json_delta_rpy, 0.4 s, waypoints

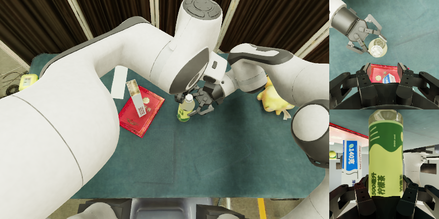R 462 -60 121, -54 82 -19, -83 -55 0, 55. L 449 -33 290, 0 0 -100, -95 30 0, 51. Camera 161 11 864, 36 2 -93, 8 -100 1

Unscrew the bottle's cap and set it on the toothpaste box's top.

{"right": {"position": {"x": -2.2, "y": 0.5, "z": -4.7}, "rotation": {"roll": -0.2, "pitch": 0.3, "yaw": 0.5}, "grip": 0.18}, "left": {"position": {"x": 5.9, "y": -14.4, "z": -8.6}, "rotation": {"roll": 0.1, "pitch": 0.1, "yaw": -0.7}, "grip": 0.55}}
